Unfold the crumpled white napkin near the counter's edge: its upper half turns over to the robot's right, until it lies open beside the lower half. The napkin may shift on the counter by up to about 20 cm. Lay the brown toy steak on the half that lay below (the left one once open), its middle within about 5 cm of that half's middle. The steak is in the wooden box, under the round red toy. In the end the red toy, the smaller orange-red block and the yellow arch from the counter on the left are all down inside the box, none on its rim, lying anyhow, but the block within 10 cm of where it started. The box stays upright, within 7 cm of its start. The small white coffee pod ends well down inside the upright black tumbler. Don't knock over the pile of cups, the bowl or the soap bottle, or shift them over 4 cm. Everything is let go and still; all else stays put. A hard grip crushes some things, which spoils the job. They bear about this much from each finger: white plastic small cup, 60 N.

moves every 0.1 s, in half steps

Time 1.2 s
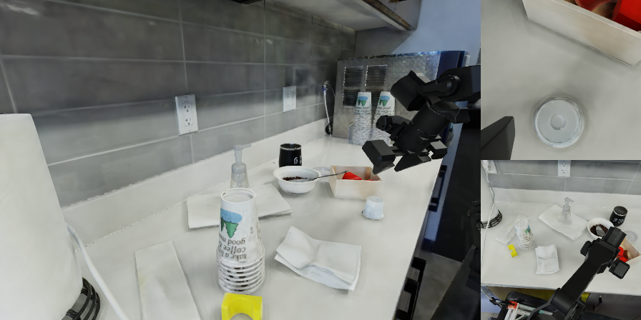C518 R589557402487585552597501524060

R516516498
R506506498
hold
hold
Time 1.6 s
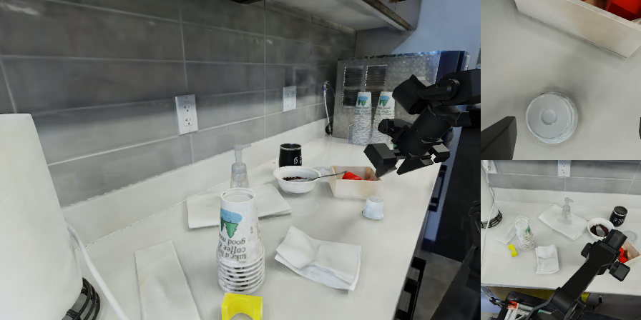C518 R590559401488585551597500523059

hold
hold
R491518505507496502500
R481542507511492502500
R476558509515490505500
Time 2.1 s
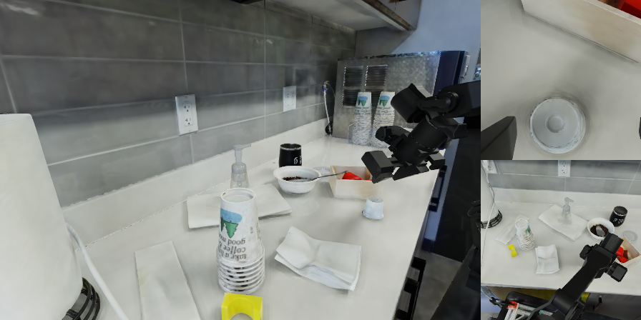C518 R588564402485582555597500526059

R476560511515490505500
R484554508510494503500
R489546504507496502500
R496538501
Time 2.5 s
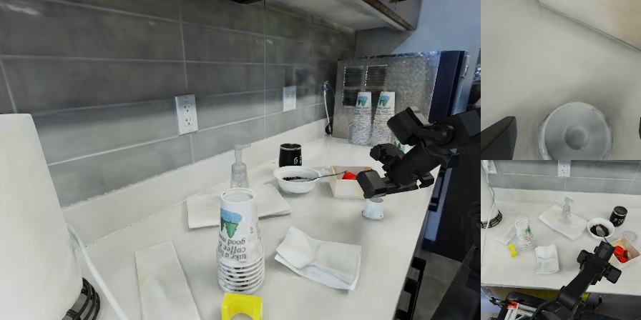C518 R585575403480578559595501530059

R500534500
R500518500500502500473
R500506500500500500473
R500500500498500501487
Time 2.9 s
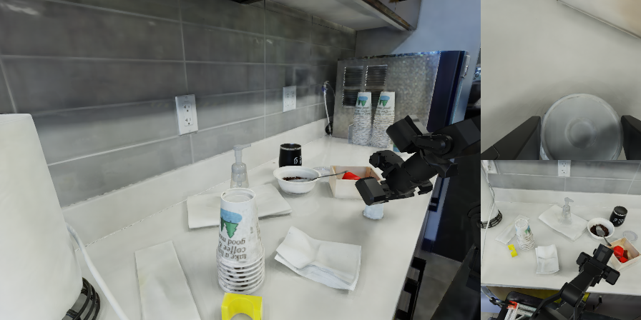C518 R585578403481578560595501530036

hold
hold
hold
R498500501500500500507
hold
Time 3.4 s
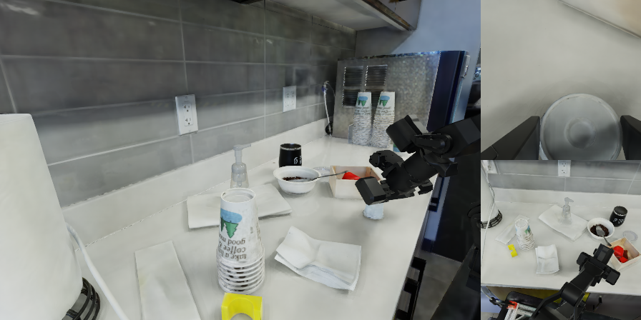C518 R585578403481578559595501530036

hold
hold
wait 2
R500472500
R502444499
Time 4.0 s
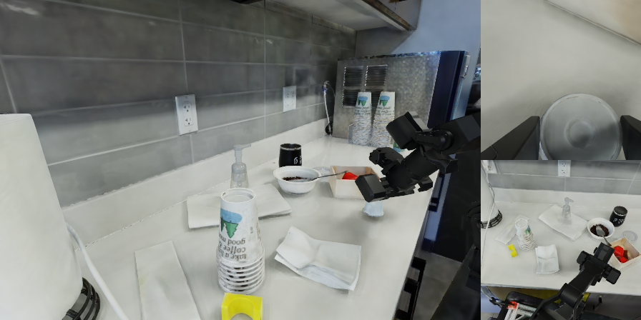C518 R585574404481578559595501530037

R498406505
R497386508
R485388527500496500500
R477402547500494500500
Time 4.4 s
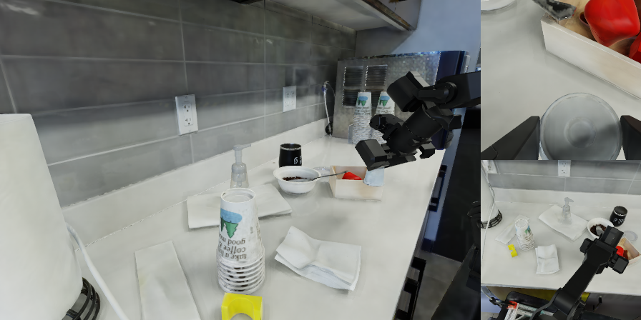C518 R583554408480578559595501531037

R460422575502490499500
R451436591502488499500
R446456604502492499500
R445470609500494500500
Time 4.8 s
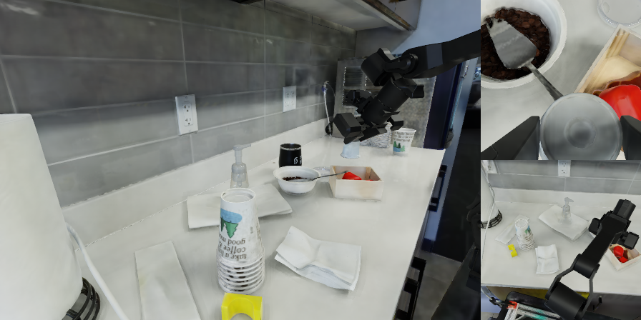C518 R573542427476578558593500538037

R442488612503496501500
R441496615
R442500616503500501500
R443500616503502501500
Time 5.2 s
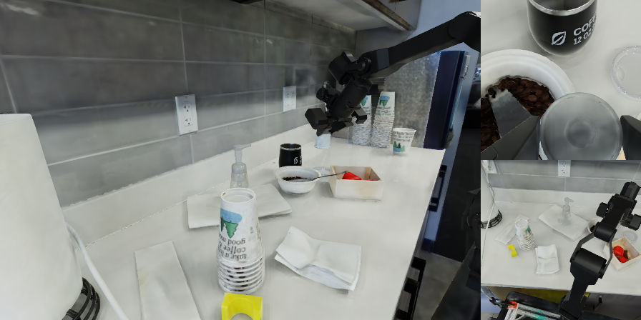C518 R561542450475577559592500539037

R447500608504502500500
R452500598
R463502572503500501500
R477502547
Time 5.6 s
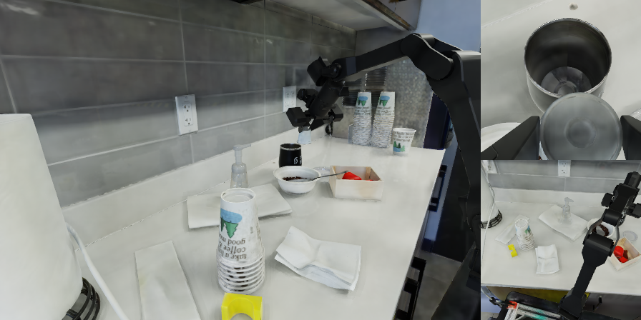C518 R553543467475576560592500538037

R489502521
R497500508
hold
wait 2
R491502521503500501500
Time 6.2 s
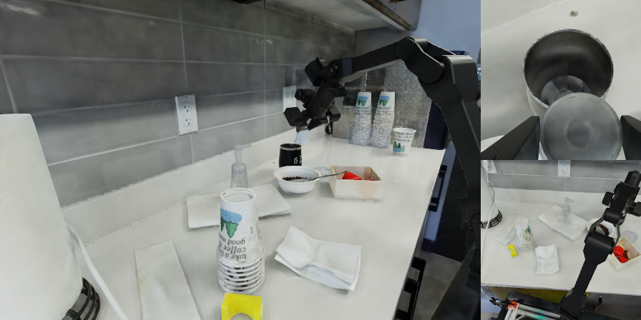C518 R552543470475575561592500538037

R482502543505500502500
R472508562506500504500
R469510570508498503500
R477528552503498501500
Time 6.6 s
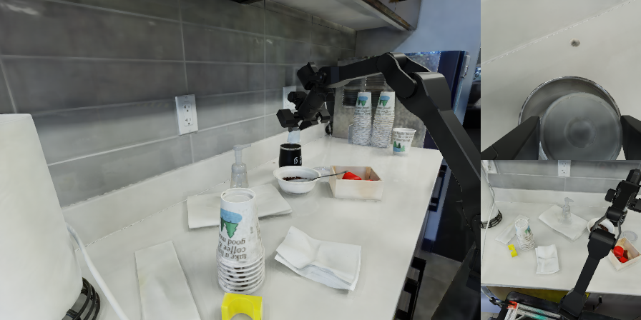C518 R547546481474573563592500538037

R486540531496500500500
R491550516492500497500
R497558510490500497500
R498550505492500497500
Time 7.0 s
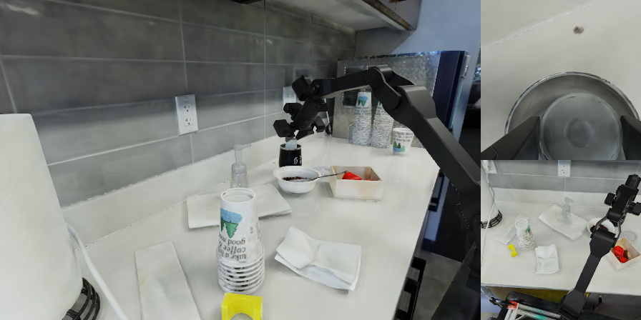C518 R545557484475577559592501538037

R499540503492500497500
R497518503497500499514
R500506500500500500509
hold
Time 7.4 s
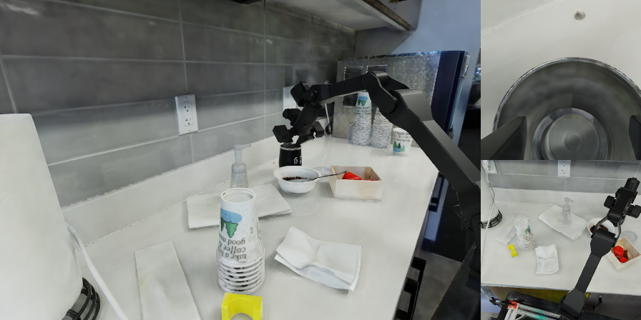C518 R545560484476578557592501538046

hold
hold
hold
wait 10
R505478485
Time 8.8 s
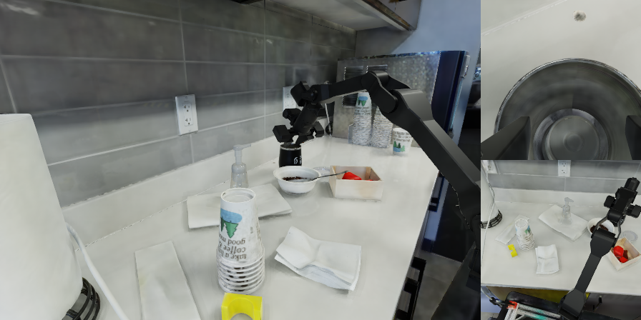C518 R545560484476578558592501538046

R510456470
R511446444497496499500
R512450425497494497500
R506470397495488498500
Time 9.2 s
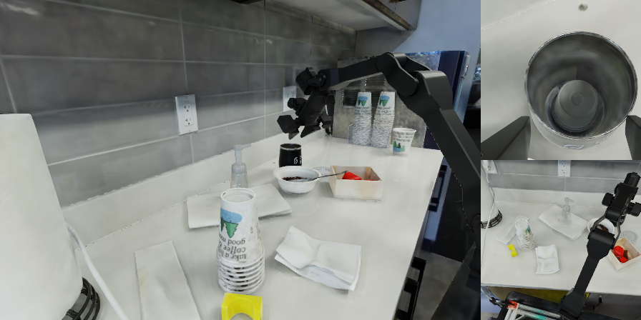C518 R548549472475579556592500540046

R503484379492486497500
R504494370492484497500
R499496368492482497500
R497498368492482495500
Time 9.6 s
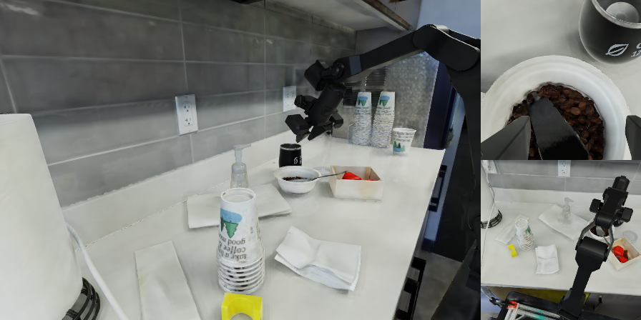C518 R548547446471582549586501550046

R496494371492484495500
R493498370489484494500
R489498369491484493500
R487500370490484491500
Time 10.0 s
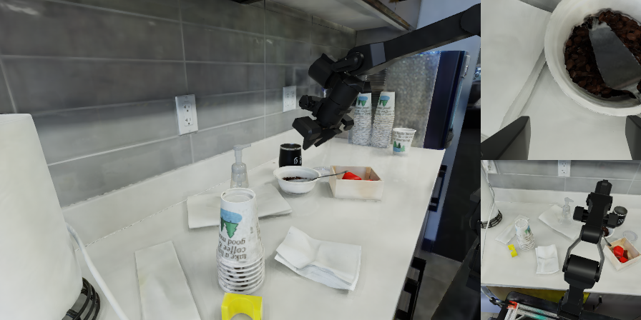C518 R546545420469586540580500561046

R482502370488484492500
R479504373489484489500
R477506372491484486500
R473510373495486482500
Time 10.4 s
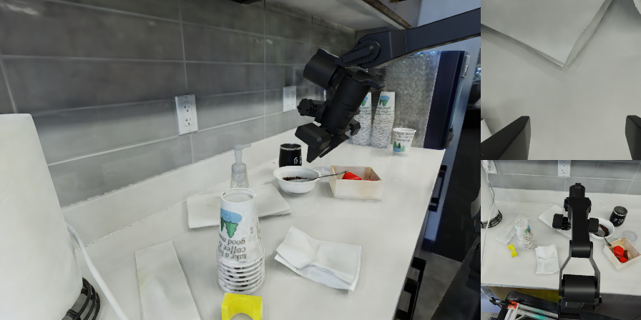C518 R542545394473591531572498569046

R471514374497486480500
R466520378502486476509
R466524382505488473509
R461528382508488469512
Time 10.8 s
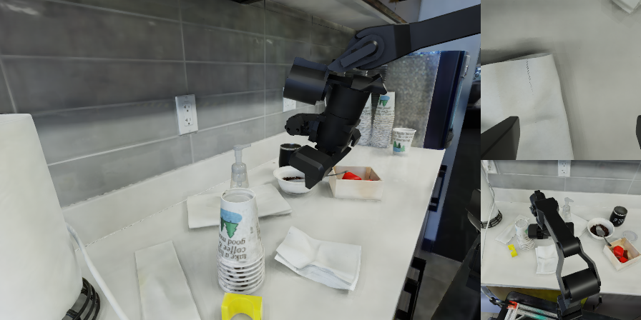C518 R535549370486594531563484576057

R460528383509488469506
R463528392509490469509
R465526402509492473500
R476520430507494480505
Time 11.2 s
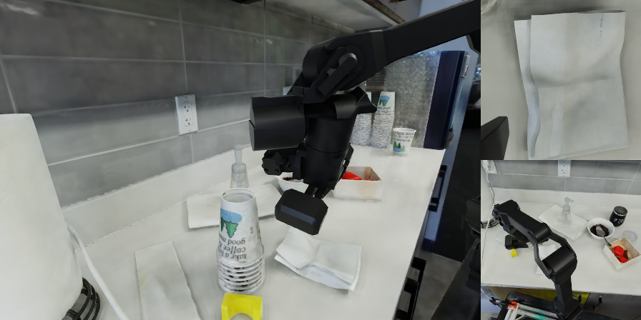C518 R527554349502593537553467578067

R484512453503494486500
R494506479502498493500
R499502492
hold
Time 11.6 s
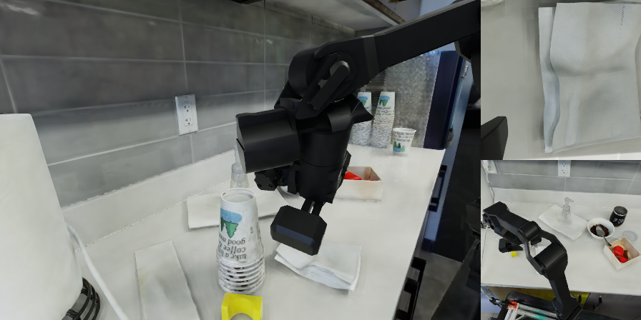C518 R526555345506592539550464578068

hold
hold
R505524502499500492489
R512548508498502484489
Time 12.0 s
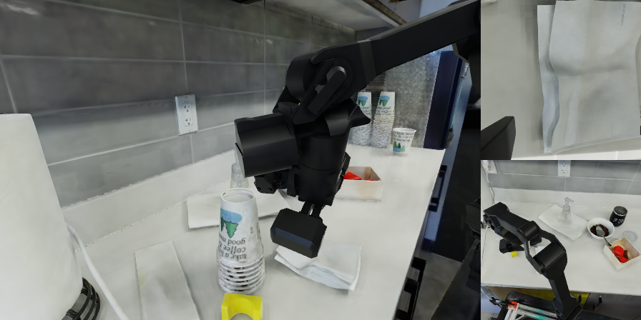C518 R527558345509592539550462578057

R519576512497502475477
R525590514498502471484
R522580513497502475482
R518562513496502484500
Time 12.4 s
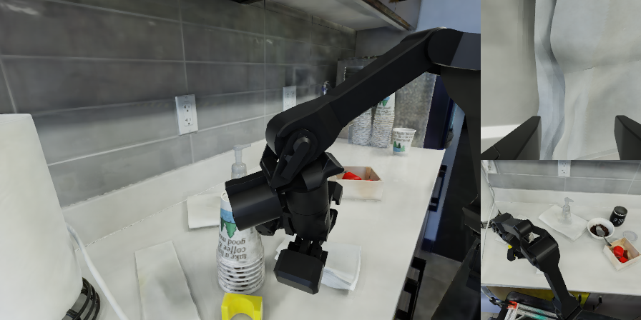C518 R531574348524590536545456578030

R511544513497500493494
R511540513500500496505
R511534511
R509532512
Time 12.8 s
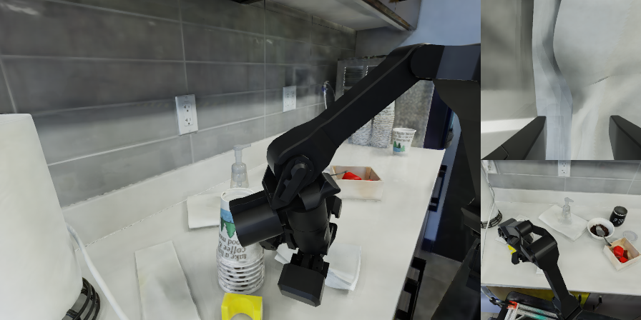C518 R533581350526589536544456578030

R507516512499500498490
R506502511500500500490
R506496511500500500489
R506494511500500500490
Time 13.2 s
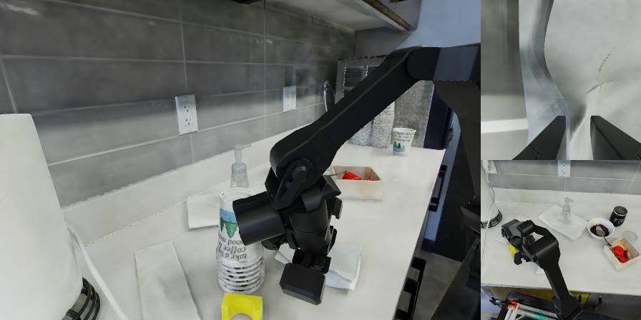C518 R534582352527590536544456578010

R506492511500500500488
R505494509500500500492
R504496505
hold
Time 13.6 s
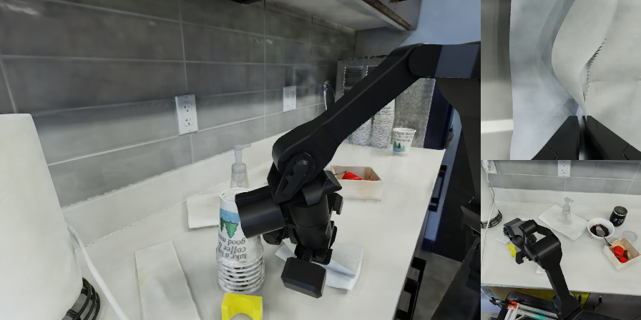C518 R535581354527590536544456578001

hold
hold
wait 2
R504480505493498505499
R507460512486500509499
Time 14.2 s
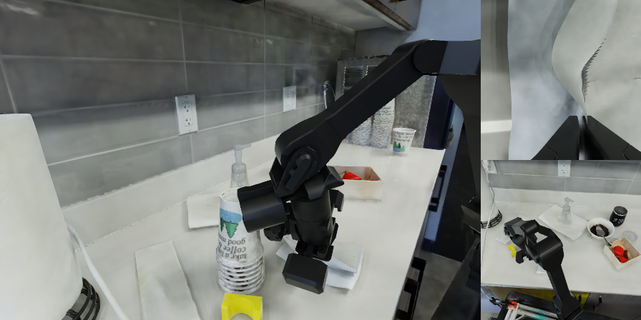C518 R535579355525591533545459579001

R513446523479500512499
R519444527477500513499
R526442541472502517499
R531444553467506519499
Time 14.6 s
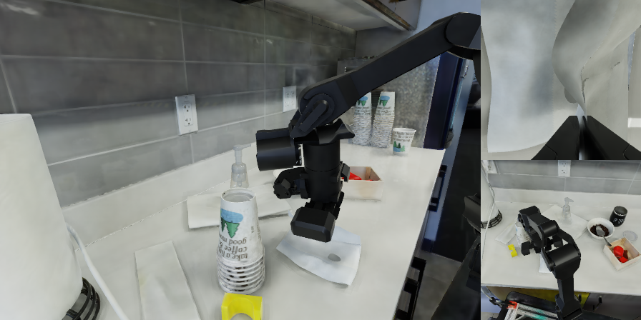C518 R539567362515597516550478584001

R538458565465508520499
R541470568465508522499
R544492571467508521499
R543508574471508520499
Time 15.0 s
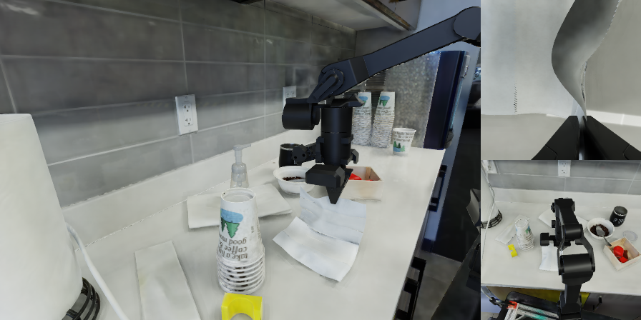C518 R548563376501600492556506583001

R542528570476506516499
R538540567480506514499
R531548554485504510499
R525546544490504508499
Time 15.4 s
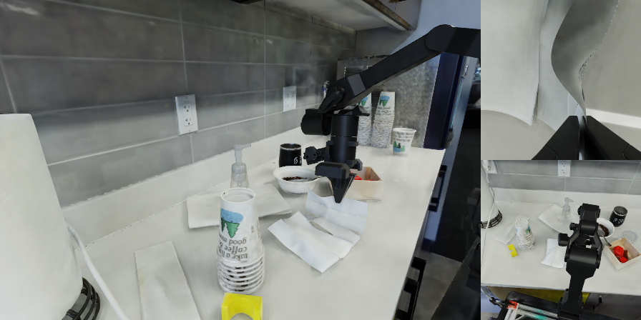C518 R555570388492597479558522579001

R518540532495502504499
R514532525495502504499
R505516513
R501506504
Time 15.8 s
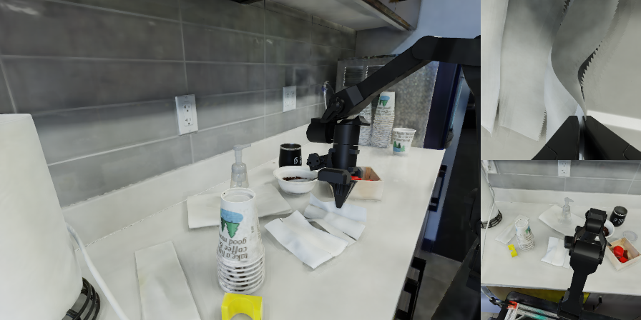C518 R558576392489597477558525577001

hold
hold
hold
R504504505504500494516
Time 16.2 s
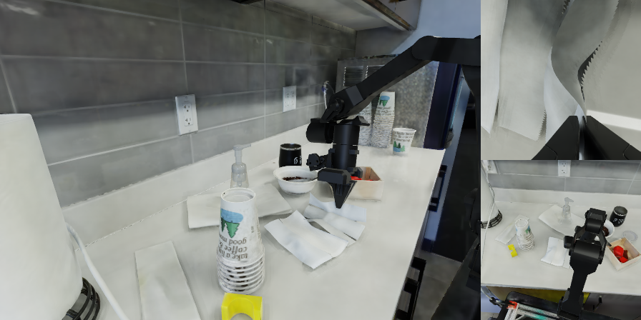C518 R557576392489597477558525577002

R508502510510500492516
R510508515512500491520
R513512517513500489500
R515522518515500488500
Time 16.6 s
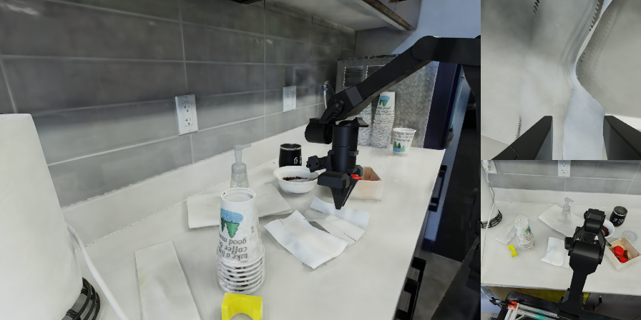C518 R560577395496599485559515579024

R517530521518500487500
R513534517513500489500
R509530512510500492500
R507526506507500495500
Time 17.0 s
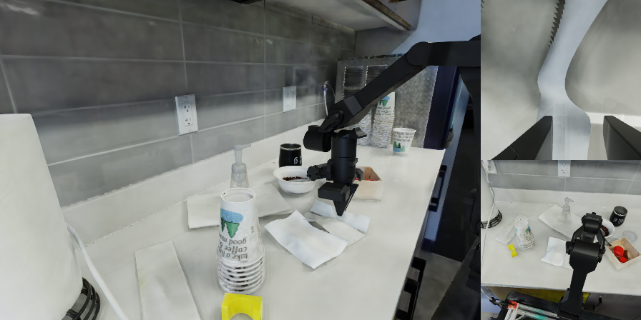C518 R562583398503600494560504580024

R504524505507500495500
R506488511
R509452514
R515412522
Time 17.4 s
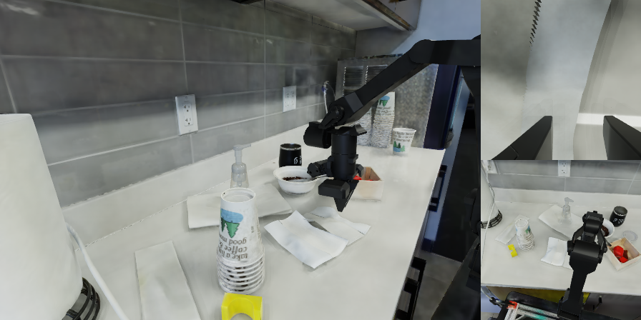C518 R563579400504600496560501580024

R519392527503502501500
R527398537505516502504
R532414544510528503500
R538442556515548505512
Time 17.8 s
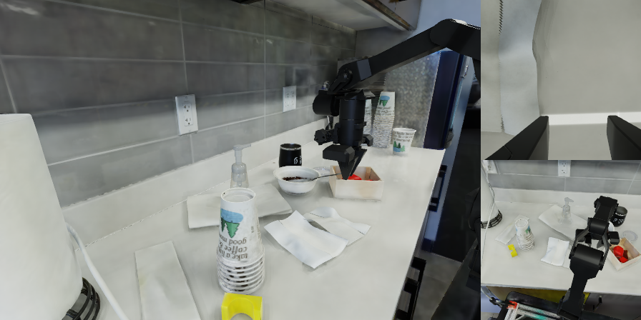C518 R568560408502600500570499571030

R543456563520560507509
R547466568523568509512
R546466570525570510507
R546468570525572510513
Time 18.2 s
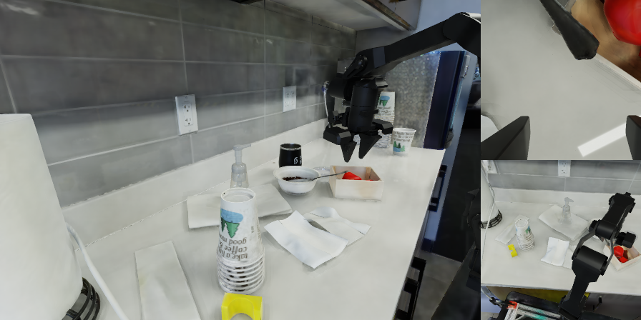C518 R578553421501599515595495531048

R548468570524572508508
R543470563523564509511
R539474558520556507506
R527480543515540505507
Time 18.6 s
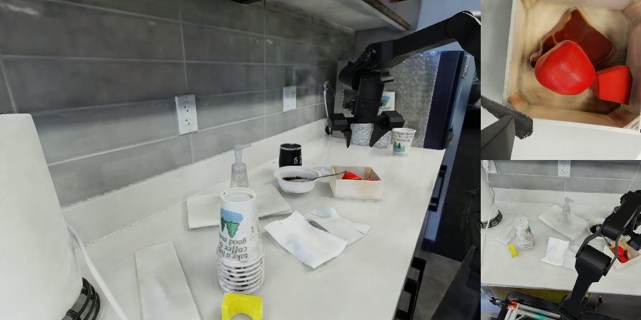C518 R586548433506596528599498488061

R520488529510528503500
R508492514505514502500
R504498505
hold
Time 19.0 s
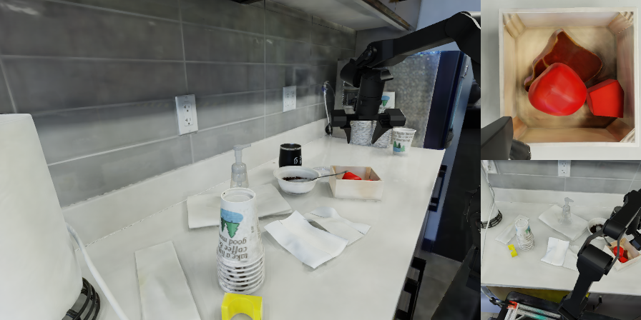C518 R588547436507595531598499479063

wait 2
R497522503490502502500
R495544504481502505500
R492574507467504508505
R489592511459506511505
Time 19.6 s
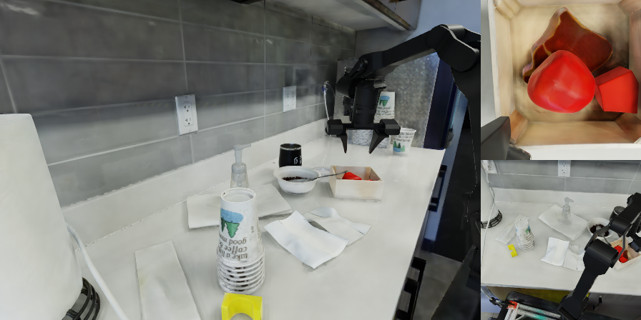C518 R587557437504599515597499477067

R491588510465506509505
R493576509474504506500
R496560506484502504500
R497554503491502504500
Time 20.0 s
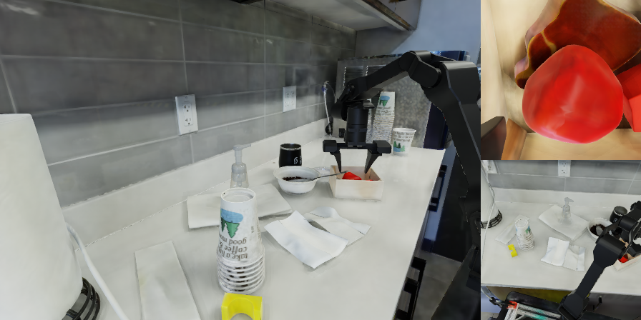C518 R586572438501600497597499475070

R498542501
R501536502
R498516501500500500466
R500506500500500500466
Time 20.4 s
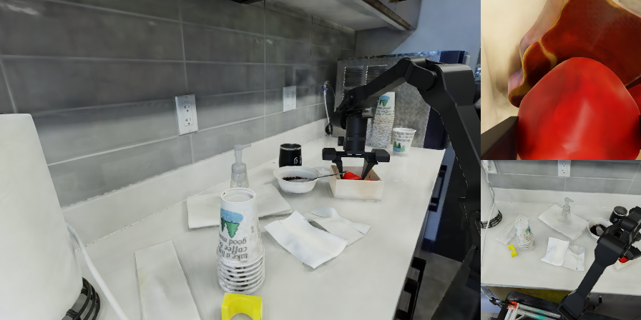C518 R586578438500600497597499474051

R500500500500500500480
R500500500500500500490
R498498501502500499490
R500500500500500500490
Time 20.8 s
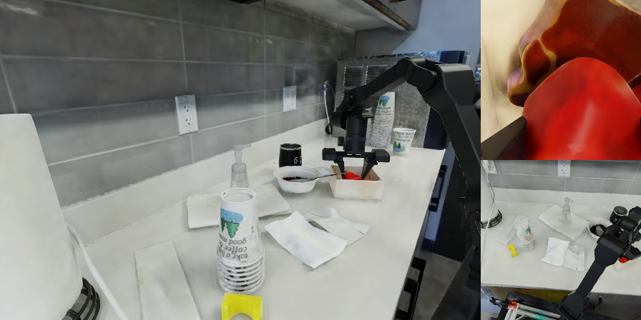C518 R585578438500600496597499474046

hold
hold
hold
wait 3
R503476501
